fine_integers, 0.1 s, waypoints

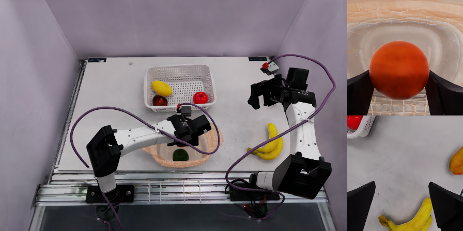R 340 -326 218, 69 32 -65, 41 -91 -1, 84. L 200 -5 102, 49 2 -87, 1 -100 -2, 73. Camera -172 19 959, 50 1 -86, -1 -100 -2
33991,-32556,21775,-26393,-5685,-12104,8353,19983,-535,10199,-30219,-27,-7910,7286

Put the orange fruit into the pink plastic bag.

34005,-32579,21814,-26357,-5687,-12102,8400,20745,-787,4227,-30422,35,-7780,3223
